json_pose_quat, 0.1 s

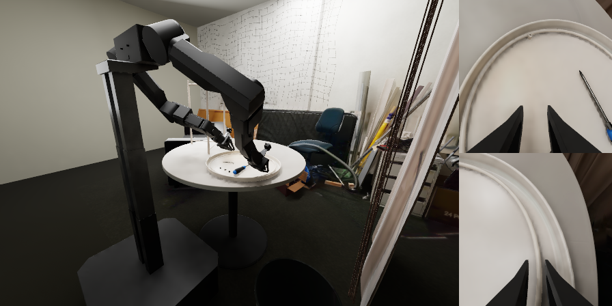R 375 -430 37, 68 -18 -71, -26 -97 0, 18. L 454 -126 72, 61 -40 -69, -26 -91 31, 27. Camera -384 -854 409, 71 63 -31, 67 -75 0
{"right": {"position": [0.375, -0.430, 0.037], "rotation": [0.050, 0.918, -0.122, 0.375], "gripper": 0.018}, "left": {"position": [0.454, -0.126, 0.072], "rotation": [0.196, 0.916, -0.066, 0.345], "gripper": 0.027}}

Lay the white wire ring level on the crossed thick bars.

{"right": {"position": [0.371, -0.431, 0.028], "rotation": [0.052, 0.919, -0.121, 0.372], "gripper": 0.019}, "left": {"gripper": 0.028}}
